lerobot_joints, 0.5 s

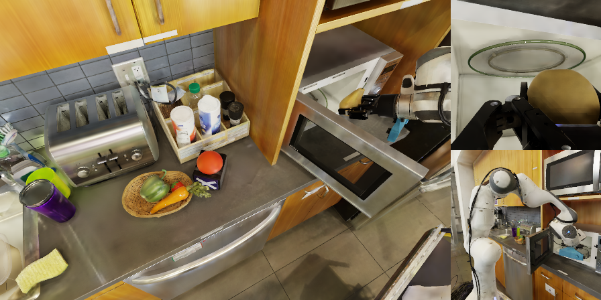R joints -5 7 -31 -132 98 139 -123, 561 -280 154, 83 17 -54, -15 99 7, 61. Camera 337 463 769, 46 -38 -81, -64 -77 0
{"j1.pos": -4.7, "j2.pos": 7.3, "j3.pos": -31.5, "j4.pos": -131.7, "j5.pos": 97.8, "j6.pos": 138.9, "j7.pos": -122.9, "grip.pos": 71}

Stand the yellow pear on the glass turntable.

{"j1.pos": -4.0, "j2.pos": 20.5, "j3.pos": -26.8, "j4.pos": -123.6, "j5.pos": 123.1, "j6.pos": 136.9, "j7.pos": -138.7, "grip.pos": 25}
